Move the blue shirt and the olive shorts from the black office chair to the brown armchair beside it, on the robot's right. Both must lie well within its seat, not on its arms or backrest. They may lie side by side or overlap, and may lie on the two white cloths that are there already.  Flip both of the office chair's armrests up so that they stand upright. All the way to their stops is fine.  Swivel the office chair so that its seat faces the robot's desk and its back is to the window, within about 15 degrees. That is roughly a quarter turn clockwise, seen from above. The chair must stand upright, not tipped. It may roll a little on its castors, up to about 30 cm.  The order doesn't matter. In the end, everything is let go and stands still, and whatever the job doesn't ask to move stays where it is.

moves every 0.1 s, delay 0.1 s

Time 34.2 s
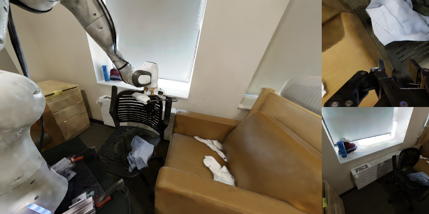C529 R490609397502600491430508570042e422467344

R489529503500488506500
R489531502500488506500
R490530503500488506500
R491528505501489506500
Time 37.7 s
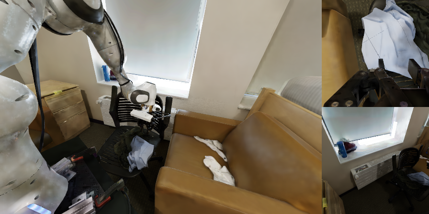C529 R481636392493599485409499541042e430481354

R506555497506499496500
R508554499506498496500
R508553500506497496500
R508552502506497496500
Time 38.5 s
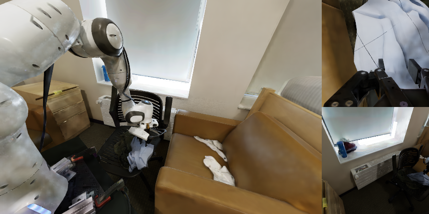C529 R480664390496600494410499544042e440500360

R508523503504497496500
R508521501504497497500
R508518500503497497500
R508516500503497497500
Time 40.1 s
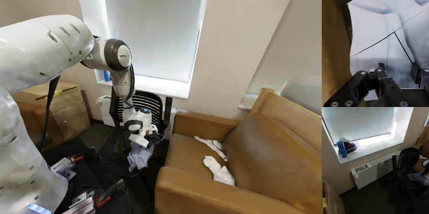C529 R481676390499600500410499543042e447511360

R502502499
R502501499
hold
R501500499500500500460
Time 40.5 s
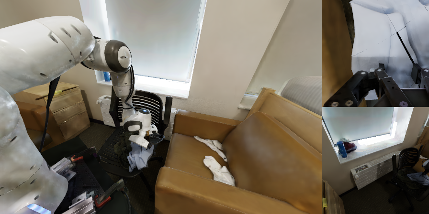C529 R482676390500600500409500541042e447511361

R500500499500500500460
R500500500500500500460
R498501500499500501470
R497501499499500501480
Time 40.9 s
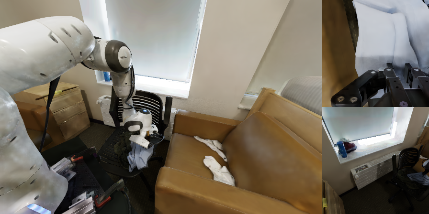C529 R483676391501600501409500541010e447511360

R496501498499500501490
R497501498499500501491
R497501498499500501491
R497501498
R497501498
R497501498
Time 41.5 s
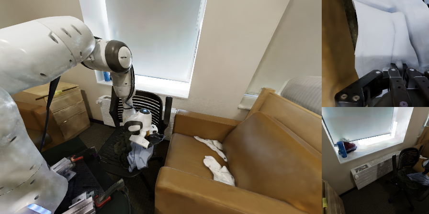C529 R483676391501600501409500541009e447511360

R497500498
R498500499
hold
hold
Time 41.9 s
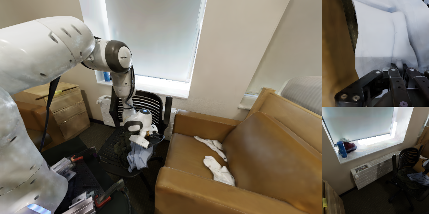C529 R482676390500600500409500541009e447511360

hold
hold
R500494500
R500488500
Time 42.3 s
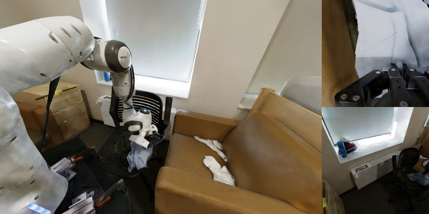C529 R482676390500600500409500541009e447511361

R500476500
R500465500
R500446500
R499430500
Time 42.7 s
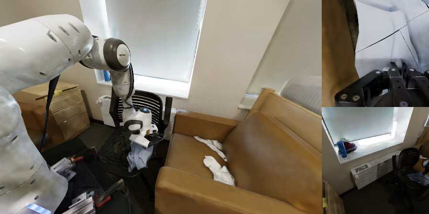C529 R482674390500600499408500540009e446509361

R498438500
R496452499
R496469498
R497480496
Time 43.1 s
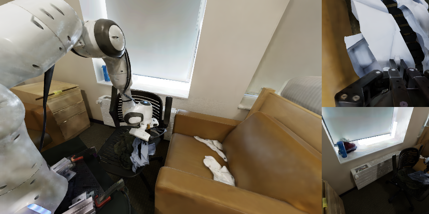C529 R482661391500600499409500540009e442498359

R498486498
R500490501
R501494503
R502497504
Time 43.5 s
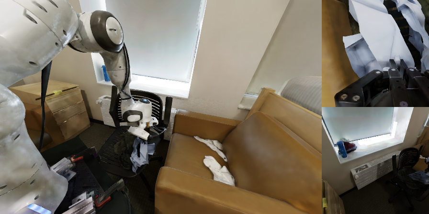C529 R481658390499600499409500542009e442495358

R502500503
R502502502
R501502501
R501502501
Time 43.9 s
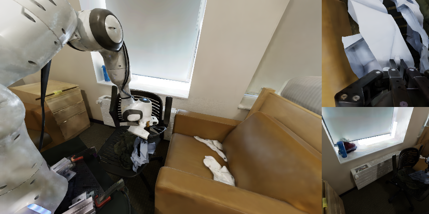C529 R482657390500600500409500541009e441494357

R501502501
R501502501
R501502501
R501502501
R501502501
R501502501
R502496500500502500491
R502490500500504500491
R504475499500509500491
R506461499500514500491
R510450498500519501491
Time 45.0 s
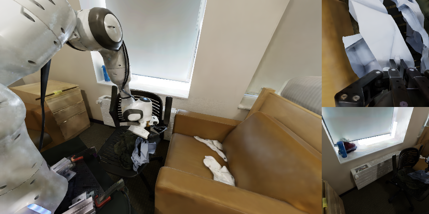C529 R484654390502600500412502548009e440491357

R512445496500523502491
R519449493501525503491
R524457491501526503491
R530467490501526503491
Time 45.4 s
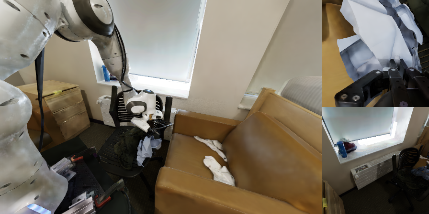C529 R492641391502600500426502567009e436484354

R535475490500526503491
R523484494500519503491
R526488499501517502491
R529491502502518502491
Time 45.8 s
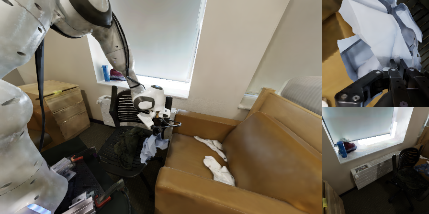C529 R501635388502600499441502581009e437481352

R528493503502516502491
R535496505503516501491
R541500506503516501491
R545502507504517501491
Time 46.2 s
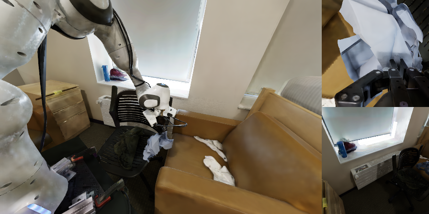C529 R510631388503600500455501589009e439482352

R548505508504516500491
R550506510505516500491
R551508512506515500491
R537508511505511500491
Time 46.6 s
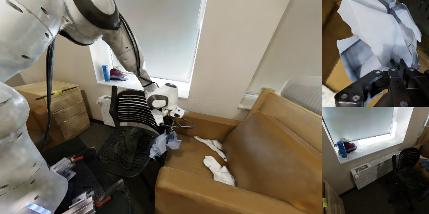C529 R524630388506600503470499595009e443486352

R537509511505510500491
R539509513505511500491
R545509515506512499491
R537508512505509500491
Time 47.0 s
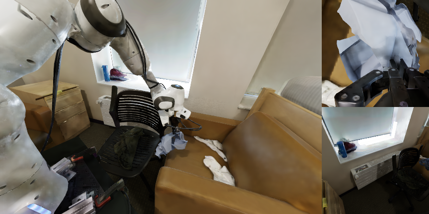C529 R535631390510599505480497598009e448491353

R539509512506509499491
R541510512506510499491
R547510514507511498491
R538509512506508499491
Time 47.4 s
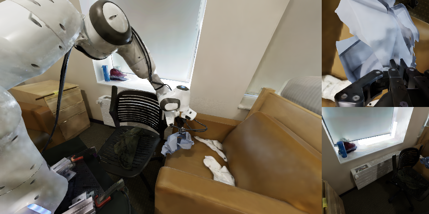C529 R548632393514599508491493599009e453497353

R540511512506508499491
R542512513506509499491
R548513515507510498491
R538512512506507499491
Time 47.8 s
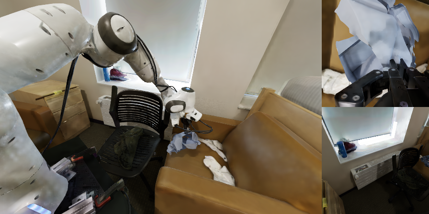C529 R559633395519598511499489599009e458504353

R539518512507507498491
R540523512508507497491
R545526514509508496491
R537523511507506496491
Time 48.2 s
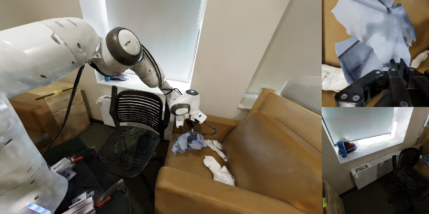C529 R568636397522597513505485599009e462511352

R535530511508504494491
R533536512509503493491
R532540512510503492491
R527535510509503494491
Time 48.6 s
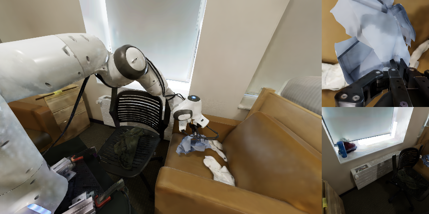C529 R577644399529594517508480598009e466524350

R524533508508502494491
R522528508508501494491
R520524508508501494491
R517522507508501495491
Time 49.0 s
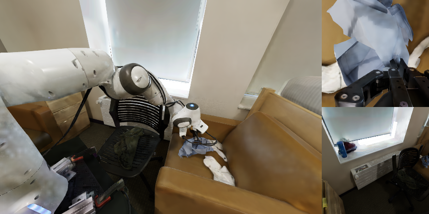C529 R580652400534592520508476597009e469534347

R516519505507501496491
R514515504507501497491
R514513503506501497491
R513511503506501497491
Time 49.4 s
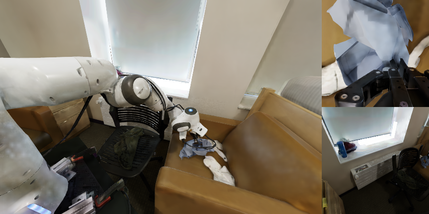C529 R583657401537590522507474596009e470541345

R512511502506501497491
R512512502506501497491
R510509501505501498491
R509507500505501499491e508515485
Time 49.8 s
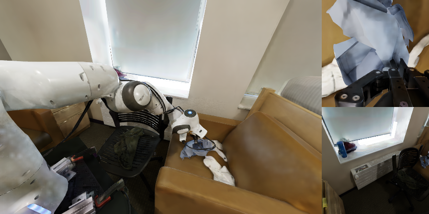C529 R584659402539589524506472596009e470546343

R509504499504501499491e508510487
R509502498504501499491
R509501496503501499491
R508501496503501499491
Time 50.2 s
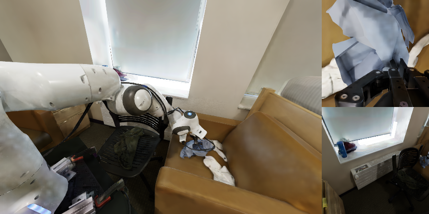C529 R584660403539588525506470595009e471548341

R506502497
R504502498
R502502500
hold
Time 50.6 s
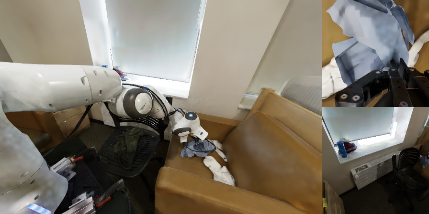C529 R586661402540588527507468594009e472549339

hold
hold
hold
hold
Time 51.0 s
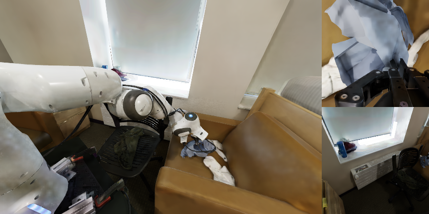C529 R586661402540587527506468594009e472550339

hold
R500500500500500500533
R500500500500500500533
R499477500498496502532
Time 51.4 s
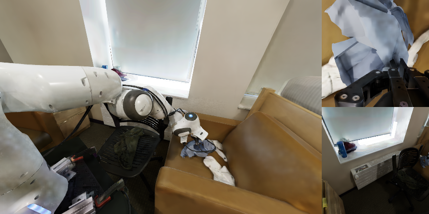C529 R586661402540587527506468594015e473549339

R498455499495491504523
R491440494491486507513
R481434490488483510500
R470437485486481513500
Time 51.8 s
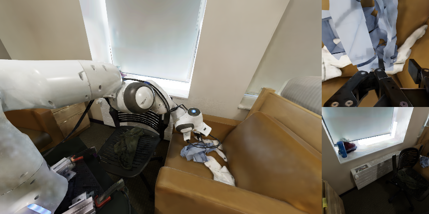C529 R590648403538588528493473596042e474539341

R462443480485481514500
R457448476484481514500
R456450473484481513500
R462465476487487510500
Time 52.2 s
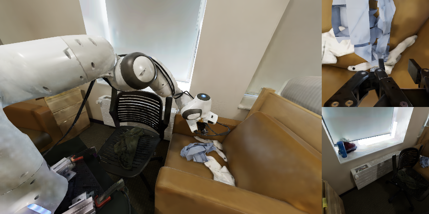C529 R585631402525594523475484595042e474520343

R469479479491493508500
R475492482494498506500
R479499484496500505500
R482500486496500504500
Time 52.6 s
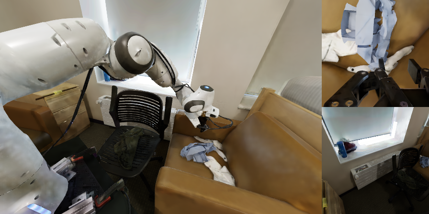C529 R582626400521596520469487594042e472512344

R485498489497501504500
R487497491498501504500
R490498493498501503500
R494500494
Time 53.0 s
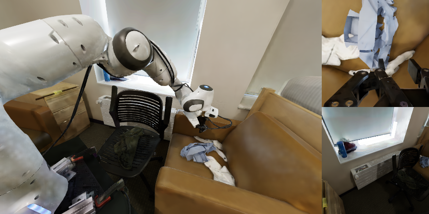C529 R579626398518597518469489594042e471509344

R497502496
R499503498
R501503500
R502502501
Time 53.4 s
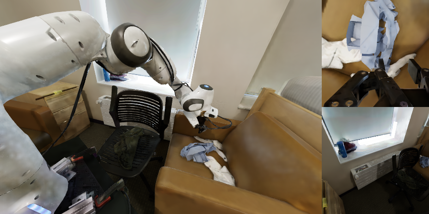C529 R577626396517597516469489595042e470508344

R502501502
R502501502
R502501502
R503501502
R503500502
R503500502
R503501502
R503501502
R502501501
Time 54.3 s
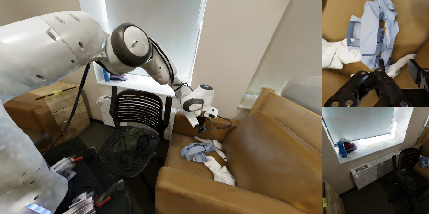C529 R577625396517597517470489595042e470508344

R502502501
R502502500
R501502500
R501502500
R501501500
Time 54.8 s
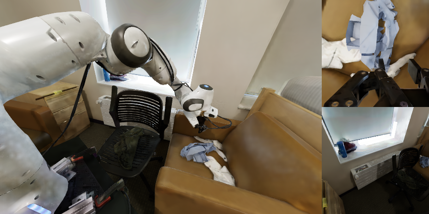C529 R577626397517597517470489595042e470508344

hold
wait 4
R485501499499496500500
R470502498497492501500
R456502497496488502500
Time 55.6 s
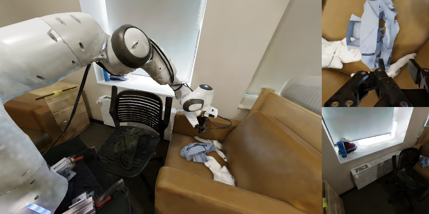C529 R577626397517597516469490595042e470508345

R456499497496488502500
R450495497497487502500
R446493496497486502500
R440493494496484502500
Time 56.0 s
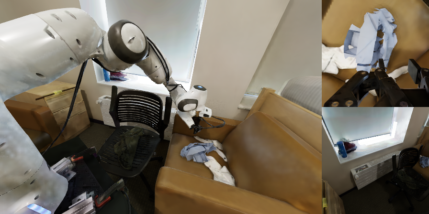C529 R568629397515598513460494592042e466505347

R449493494497487502500
R447493493497487502500
R445493493497486502500
R441494492496484502500
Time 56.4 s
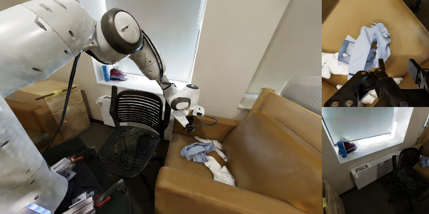C529 R556630397512599510450497587042e461499349

R450493493497487502500
R448493493497486502500
R446493493497485502500
R441494493497484502500
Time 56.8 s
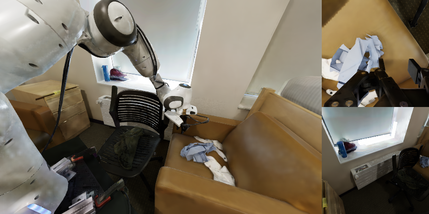C529 R543631397509599507439500579042e456493350

R451493493498487502500
R449494494497486502500
R447494493497485502500
R442495494496483502500
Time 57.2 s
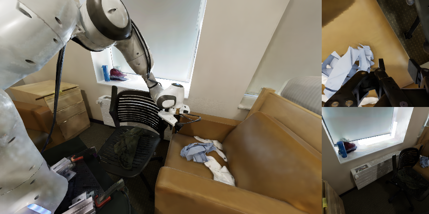C529 R532631397508600504432502573042e452490351

R451494494498486501500
R450495494497486501500
R448495494497485502500
R443496494496483502500
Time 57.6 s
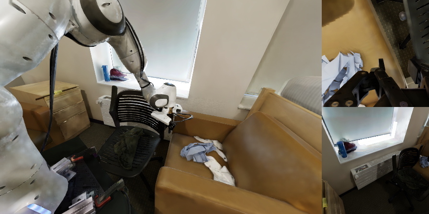C529 R520633397506600501423504564042e447487352

R453495495498486502500
R452496495497486502500
R450497495497485502500
R445498495496483502500
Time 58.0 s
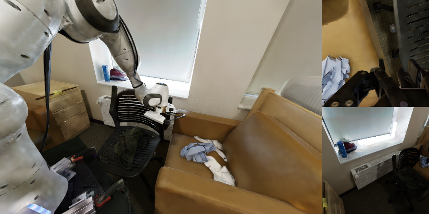C529 R508634398505600497416506554042e441485353

R454497495498486502500
R453497496497486502500
R452498496497484502500
R447499497496483502500
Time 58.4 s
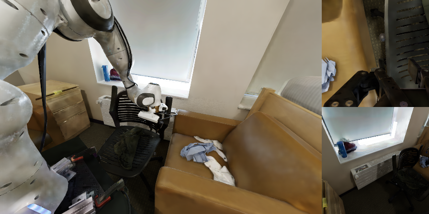C529 R497636399505600493410507544042e436484354

R455498497497486502500
R454499497497485502500
R453500497497485503500
R449502498496483503500
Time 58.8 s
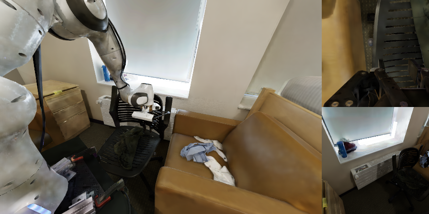C529 R485638400505599489405508531042e430484356

R458500497497486503500
R456502498497485503500
R454504498496485503500
R450507498495483503500
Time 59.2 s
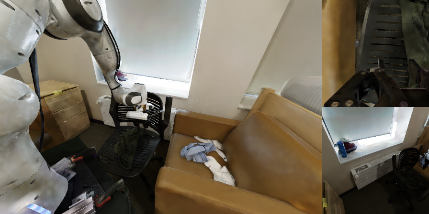C529 R474640402505599487402508519042e425484357

R459506497495486503500
R458508497494485503500
R457509498494485503500
R452511500493483503500
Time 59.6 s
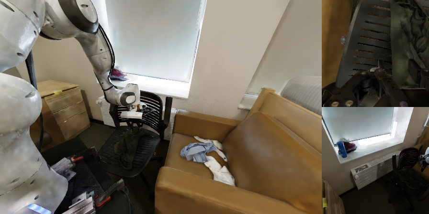C529 R462643403506598484400507506042e420485358

R461509501495486503500
R460510502495486503500
R459511503494485503500
R456512503493484503500
